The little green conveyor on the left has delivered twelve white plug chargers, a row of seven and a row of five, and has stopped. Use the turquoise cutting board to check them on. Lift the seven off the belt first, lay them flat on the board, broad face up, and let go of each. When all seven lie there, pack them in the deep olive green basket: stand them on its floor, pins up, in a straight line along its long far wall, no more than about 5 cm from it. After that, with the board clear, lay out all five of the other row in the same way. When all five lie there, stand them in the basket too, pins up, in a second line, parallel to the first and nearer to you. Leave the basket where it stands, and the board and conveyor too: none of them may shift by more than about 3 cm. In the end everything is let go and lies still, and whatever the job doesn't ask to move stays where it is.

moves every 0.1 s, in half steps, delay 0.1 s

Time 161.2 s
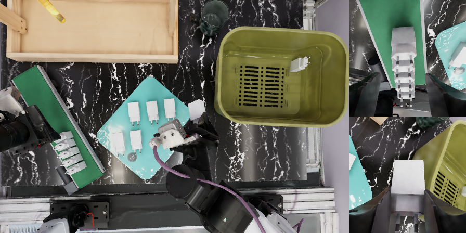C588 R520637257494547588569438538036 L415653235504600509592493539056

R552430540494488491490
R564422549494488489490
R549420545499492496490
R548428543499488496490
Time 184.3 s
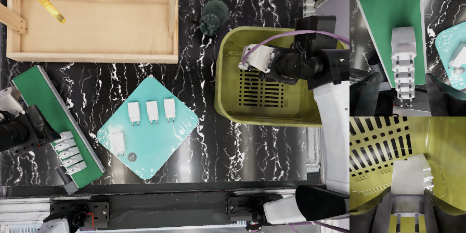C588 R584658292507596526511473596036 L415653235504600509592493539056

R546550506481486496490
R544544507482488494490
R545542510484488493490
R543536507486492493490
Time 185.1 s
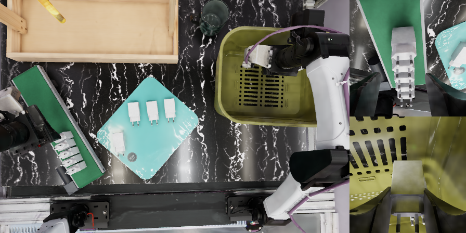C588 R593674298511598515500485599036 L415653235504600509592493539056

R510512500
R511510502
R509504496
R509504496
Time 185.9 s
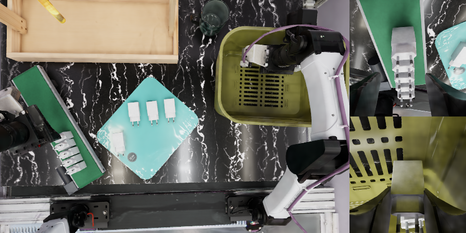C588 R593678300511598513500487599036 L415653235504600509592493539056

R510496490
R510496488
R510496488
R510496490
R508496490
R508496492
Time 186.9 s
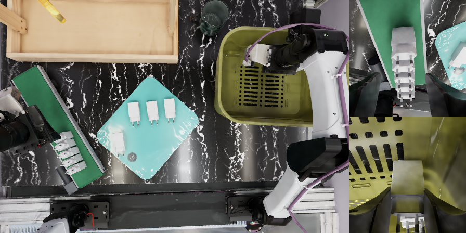C588 R595678299511599511501488599036 L415653235504600509592493539056

R495496503
R495498503
R495498503
R496500501
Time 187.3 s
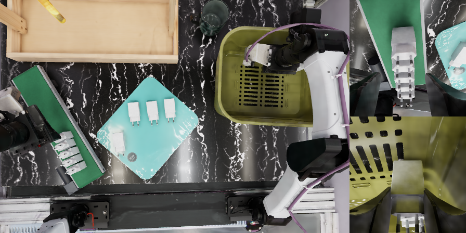C588 R595678299511599512501488599036 L415653235504600509592493539056

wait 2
R498502500
R500504500
R500504500500500500517
R500504498500500500517
R500504498500500500515
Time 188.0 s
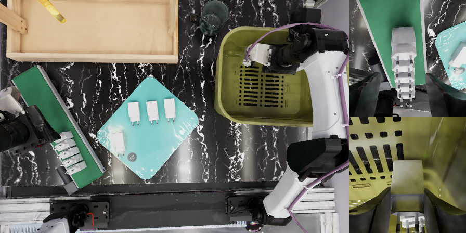C588 R595678299511599512502488599051 L415653235504600509592493539056

R500504498
R502504498
R500504498
hold
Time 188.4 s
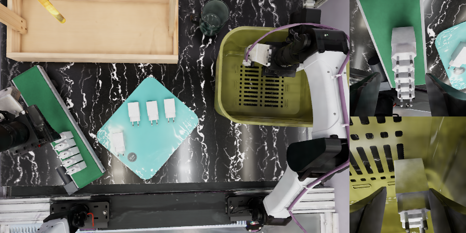C588 R595678299511599511502489599052 L415653235504600509592493539056

R500480502504498499500
R500460502508500500500
R500416502518500500500
R500374502526498498500
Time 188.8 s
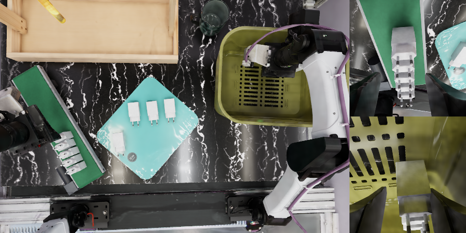C588 R595678299511599511502488599052 L415653235504600509592493539056

R481344498538502498500
R462336496542506497500
R435358486544512496505
R413378486544518494505
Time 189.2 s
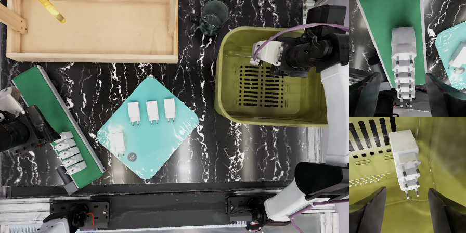C588 R591655298511595529504470595053 L415653235504600509592493539056

R408410483540520495500
R417424488538524498500
R432432488539526500500
R460446496533524499500
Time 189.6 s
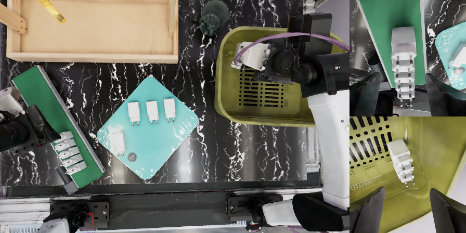C588 R575645294513590542509457590056 L415653235504600509592493539056

R458446495533524501500
R449446493535522500500
R435444486537524502500
R444448490533518503500
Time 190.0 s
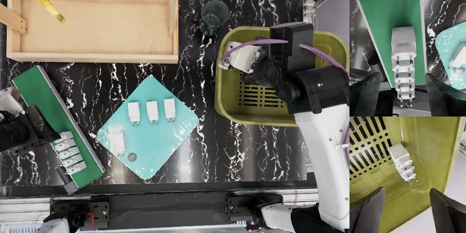C588 R566641291517585550515448584056 L415653235504600509592493539056

R445446492536520506500
R446452489537524508500
R437454483539526508500
R444456490534522507500
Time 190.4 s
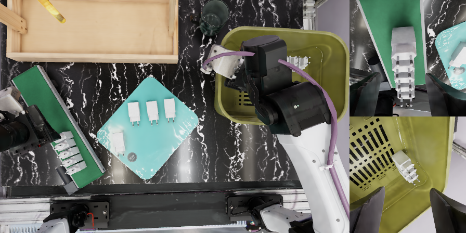C588 R556637287518580558522439576056 L415653235504600509592493539056

R440456487537520510500
R444460486538524512500
R436460481540526514500
R446460487536522513500
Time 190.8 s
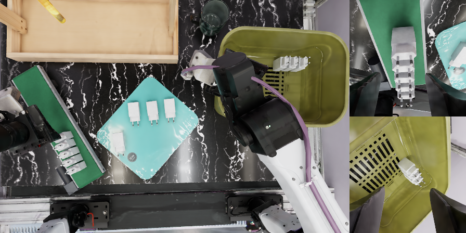C588 R545635284518574565529433568056 L415653235504600509592493539056

R440464487536522517500
R443470484537524518500
R434470478540526522500
R445470483535522519500
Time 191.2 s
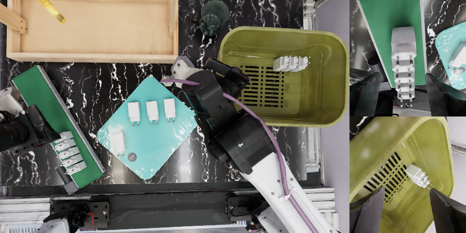C588 R534635280518568571537428559056 L415653235504600509592493539056

R441472482535520521500
R443476484536522523500
R436484477537524527500
R447482483531520522500
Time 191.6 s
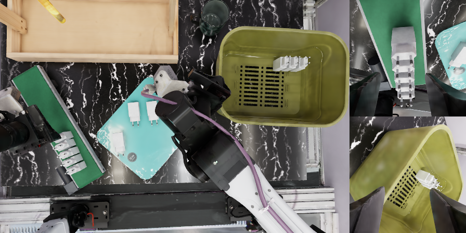C588 R524635275516561577546426549056 L415653235504600509592493539056

R440488480532520526500
R441496482530520526500
R432506478531522528500
R444506486528518523500
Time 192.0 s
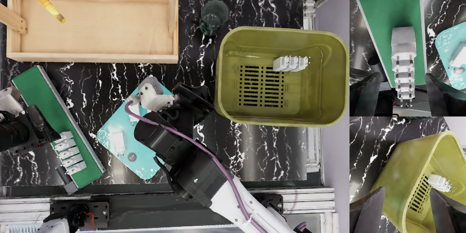C588 R514634269512555582557428540056 L415653235504600509592493539056

R437516483526518525500
R439526483526518525500
R427530477527518529500
R441526484524516523500
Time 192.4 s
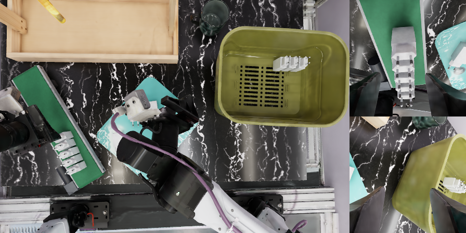C588 R504637265509550586566432532056 L415653235504600509592493539056

R438526481524516525500
R441528482524516527500
R433532476527516531500
R445530481524514523500
